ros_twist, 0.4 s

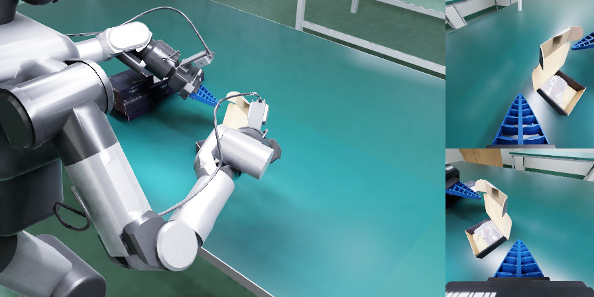R 476 -232 91, 73 37 -57, 46 -89 1, 0. L 564 -7 90, 39 -72 -57, -88 -48 0, 0. Camera -356 -857 878, 60 53 -60, 67 -75 0

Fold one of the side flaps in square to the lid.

right_twist: {linear: {x: 0.062, y: 0.045, z: -0.060}, angular: {x: 0.00, y: 0.00, z: 0.00}}
right_gripper: {position: 0.000}
left_twist: {linear: {x: 0.015, y: -0.091, z: -0.060}, angular: {x: 0.01, y: 0.00, z: 0.00}}
left_gripper: {position: 0.000}
